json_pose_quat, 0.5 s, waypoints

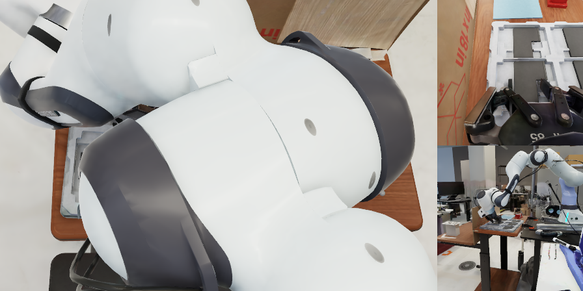R 592 105 17, -6 -66 -75, -100 8 0, 57. Camera 148 200 851, 38 -19 -91, -9 -98 16
{"arm": {"position": [0.592, 0.105, 0.017], "rotation": [0.260, 0.633, -0.689, 0.240], "gripper": 0.057}}

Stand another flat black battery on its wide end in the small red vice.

{"arm": {"position": [0.586, 0.106, 0.043], "rotation": [0.264, 0.630, -0.690, 0.239]}}
